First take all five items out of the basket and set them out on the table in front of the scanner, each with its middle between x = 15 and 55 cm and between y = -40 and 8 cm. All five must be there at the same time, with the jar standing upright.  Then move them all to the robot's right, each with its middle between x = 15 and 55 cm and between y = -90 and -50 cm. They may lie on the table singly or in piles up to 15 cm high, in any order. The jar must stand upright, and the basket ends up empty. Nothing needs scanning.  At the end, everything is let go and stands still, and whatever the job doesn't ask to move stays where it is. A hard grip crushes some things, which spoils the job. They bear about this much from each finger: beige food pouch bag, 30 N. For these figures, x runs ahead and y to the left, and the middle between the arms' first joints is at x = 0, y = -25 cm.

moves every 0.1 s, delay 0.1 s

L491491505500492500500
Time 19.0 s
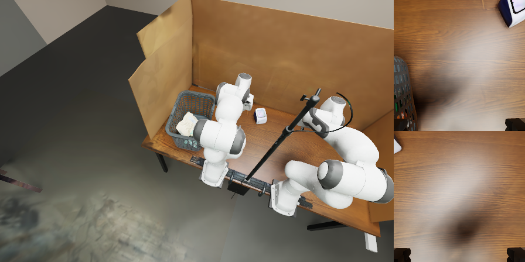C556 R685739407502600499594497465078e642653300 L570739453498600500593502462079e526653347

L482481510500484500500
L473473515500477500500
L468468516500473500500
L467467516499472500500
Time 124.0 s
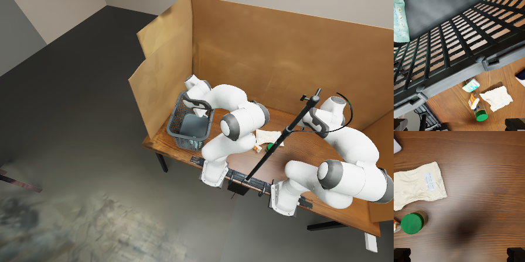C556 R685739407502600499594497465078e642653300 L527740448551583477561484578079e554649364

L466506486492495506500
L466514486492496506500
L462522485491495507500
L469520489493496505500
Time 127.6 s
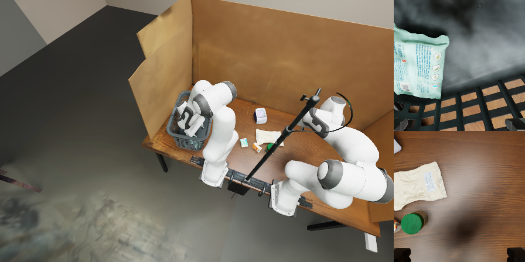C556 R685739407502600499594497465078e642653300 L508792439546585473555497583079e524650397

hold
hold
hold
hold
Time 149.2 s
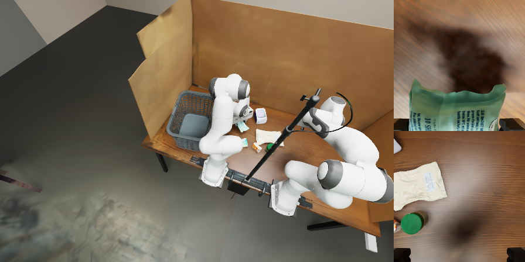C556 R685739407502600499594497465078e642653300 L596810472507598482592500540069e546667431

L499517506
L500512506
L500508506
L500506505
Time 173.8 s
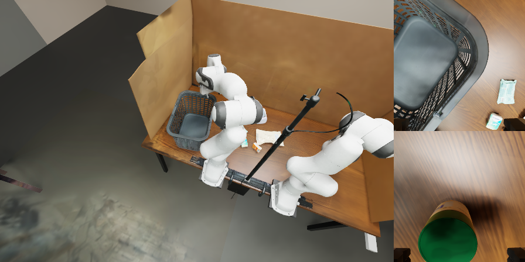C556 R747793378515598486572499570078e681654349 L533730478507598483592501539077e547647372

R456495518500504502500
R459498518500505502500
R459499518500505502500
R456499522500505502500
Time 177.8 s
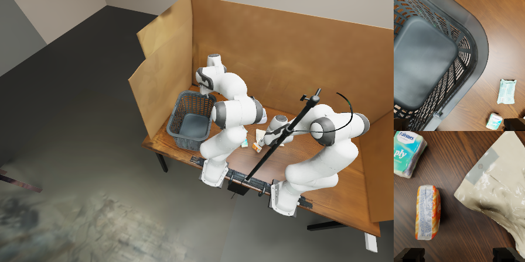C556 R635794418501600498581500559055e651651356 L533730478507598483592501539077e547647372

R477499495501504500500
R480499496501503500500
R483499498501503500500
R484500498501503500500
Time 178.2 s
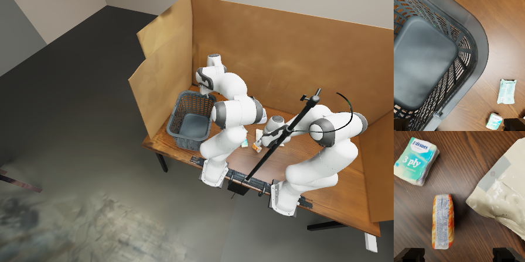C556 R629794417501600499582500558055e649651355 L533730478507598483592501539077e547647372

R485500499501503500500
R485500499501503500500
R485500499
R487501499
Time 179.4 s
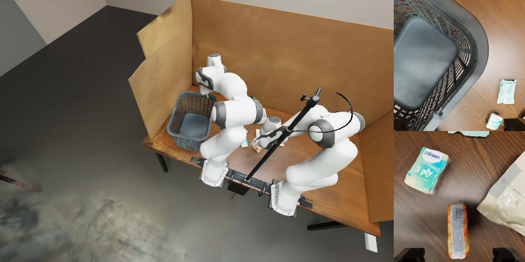C556 R623794417500600500583500556055e648651355 L533730478507598483592501539077e547647372

R502500501
R503500501
R502500501
R501500500
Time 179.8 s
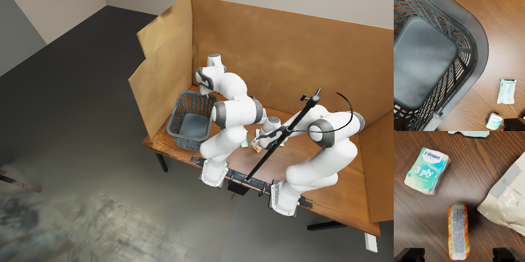C556 R623794417500600500583500555055e648651356 L533730478507598483592501539077e547647372

hold
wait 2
R499515499
R499528499500499500500
R498534498
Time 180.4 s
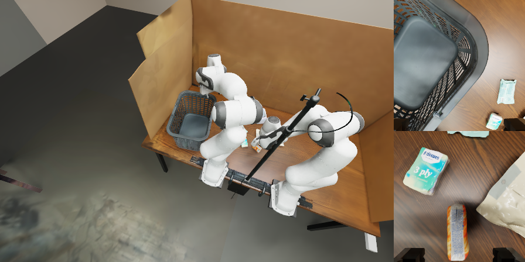C556 R623795417501600501583499556055e648652358 L533730478507598483592501539077e547647372

R498537499
R498534501
R498529503
R498522503
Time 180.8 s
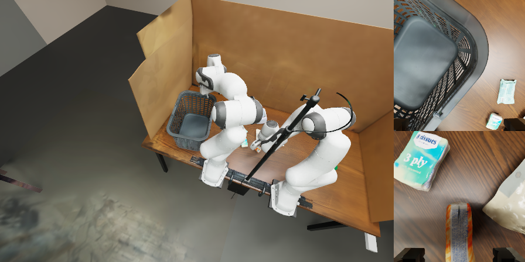C556 R623804416501600500582499557055e647656368 L533730478507598483592501539077e547647372

R498517503
R498514503
R499511503
R499511503
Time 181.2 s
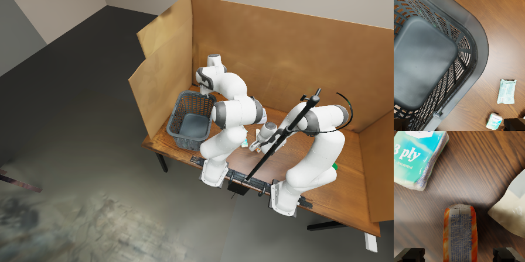C556 R623810416500600500583500556055e645660374 L533730478507598483592501539077e547647372

R499510503
R499511503
R499508502
R500506502
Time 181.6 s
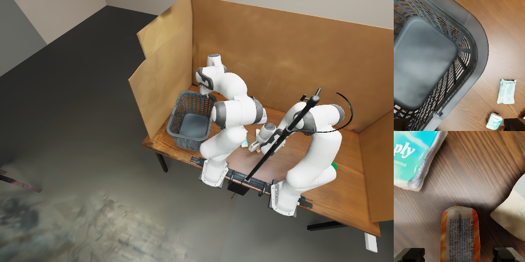C556 R623812416500600500583500556055e643662377 L533730478507598483592501539077e547647372

R500503502500500500495
R500501502500500500495
R500500502500500500494
R500500502500500500494
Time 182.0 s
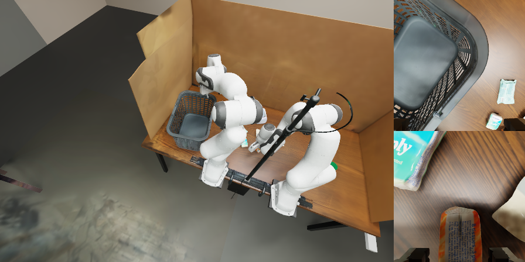C556 R623814416501600500583500556048e643663378 L533730478507598483592501539077e547647372

R500500501500500500495
R500500501500500500494
R500500500500500500494
R500500500500500500494
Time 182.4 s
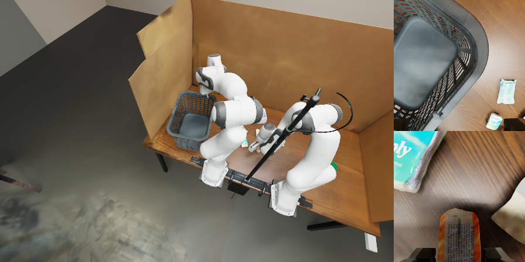C556 R623814417500600500582500557033e643663378 L533730478507598483592501539077e547647372

R500500500500500500494
R500500500500500500494
R500500500500500500494
R500500500500500500494
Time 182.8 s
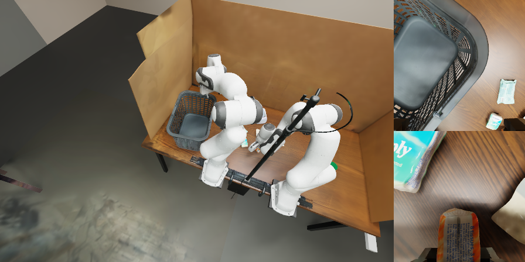C556 R623814417500600500582500557024e643663378 L533730478507598483592501539077e547647372

R500500500500500500495
R500500500500500500494
R500500500500500500495
R500500500500500500495
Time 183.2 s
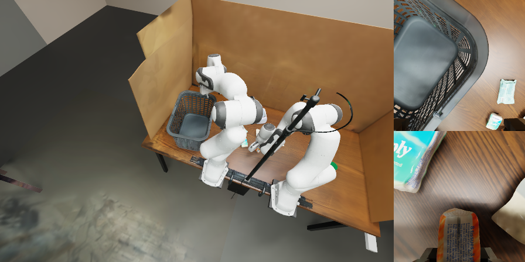C556 R623814417500600500582500557021e643663378 L533730478507598483592501539077e547647372

R500500500500500500507
hold
hold
hold
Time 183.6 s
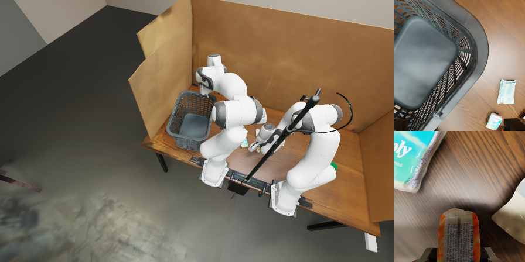C556 R623814417500600500582500557021e643663377 L533730478507598483592501539077e547647372

R500495500
R500489500
R501471500
R503453500
R519450499
R537455496500498499500
R547465490499497498500
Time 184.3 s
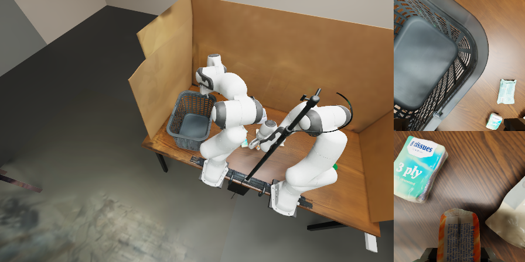C556 R623805420499600501583501556021e648658372 L533730478507598483592501539077e547647372

R553477487499497498500
R553485486498497498500
R552490487498496499500
R537492488498497499500
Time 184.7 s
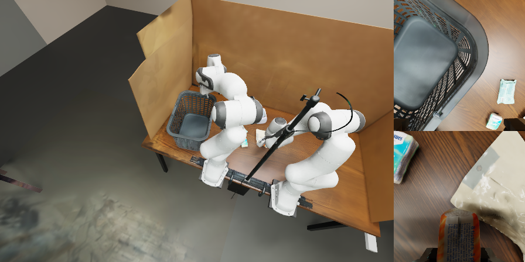C556 R637800420500600501582500557021e654654364 L533730478507598483592501539077e547647372

R537492489499497499500
R538492490499496499500
R545492490499496500500
R538492490499497500500
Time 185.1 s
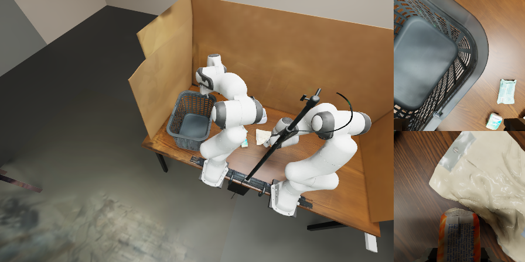C556 R649799420500600501581500558021e657653362 L533730478507598483592501539077e547647372

R540492490
R541492490499497499500
R546492490499497499500
R537492490498497499500
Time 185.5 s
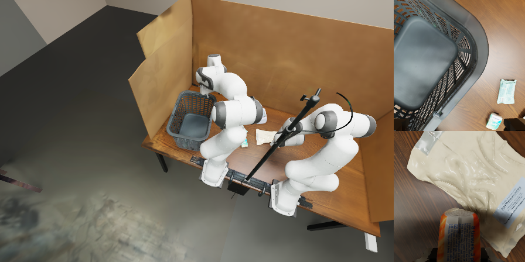C556 R661799420500600501580500559021e661653361 L533730478507598483592501539077e547647372

R538493488498497500500
R539493488498497500500
R544493488498496500500
R535493489499497500500
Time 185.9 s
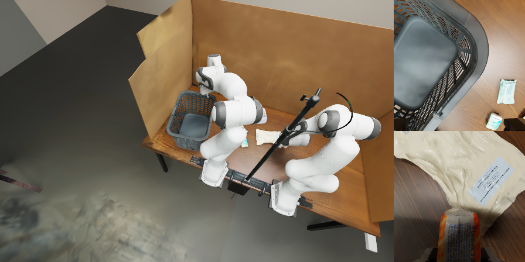C556 R672799418500600501579499561021e664653360 L533730478507598483592501539077e547647372

R536493487499497500500
R537493485499497500500
R542493482498496500500
R534494485499497501500
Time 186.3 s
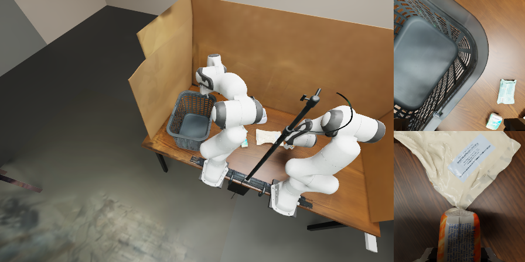C556 R684798415501600501578499562021e667653358 L533730478507598483592501539077e547647372

R534494482499497501500
R534495479499497501500
R538495475498497501500
R529495479498497501500
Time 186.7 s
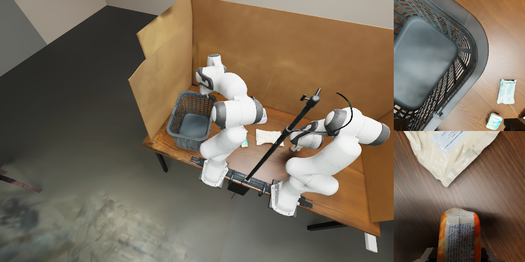C556 R695798411501600501577499563021e670653357 L533730478507598483592501539077e547647372

R529496476499497501500
R529496473499497501500
R533497469499497501500
R525497473499497501500
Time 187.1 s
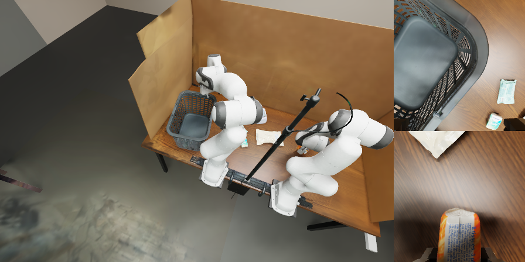C556 R705798405501600501576499565021e673653355 L533730478507598483592501539077e547647372

R525498472499497501500
R525498470499497502500
R529499466499497502500
R523499472500497502500
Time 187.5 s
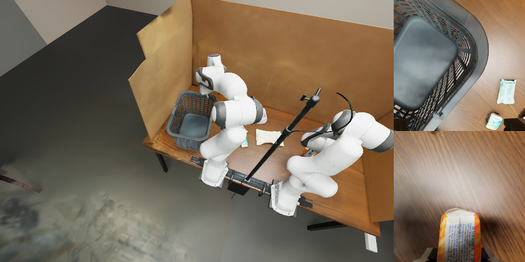C556 R715798398502600500575499566021e676653352 L533730478507598483592501539077e547647372

R523504472500497502500
R523510472500497502500
R525514472500497501500
R521512479
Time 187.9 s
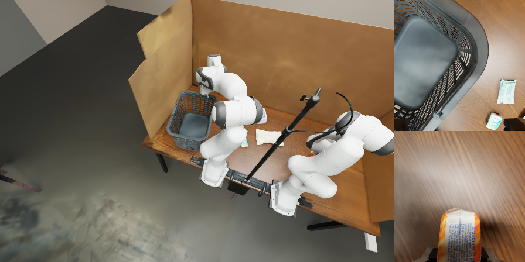C556 R722799389501600500574499567021e679653350 L533730478507598483592501539077e547647372

R514518487
R506522495
R502524498
R501524499500497501500
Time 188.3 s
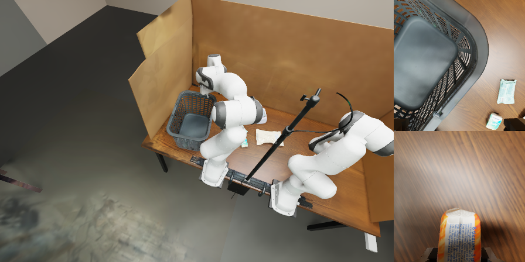C556 R727804385501600500575499567021e685656352 L533730478507598483592501539077e547647372

R502520499500497501500
R503516499
R503513499
R503512499
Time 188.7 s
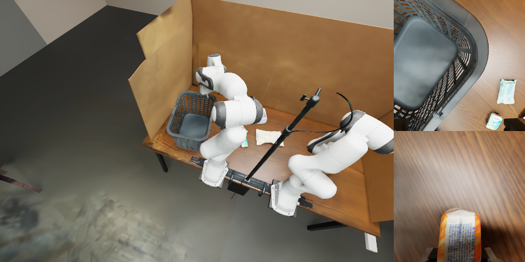C556 R726810385500600500575500567021e690660356 L533730478507598483592501539077e547647372

R502511498
R502511498
R502508499
R502505499500497500534
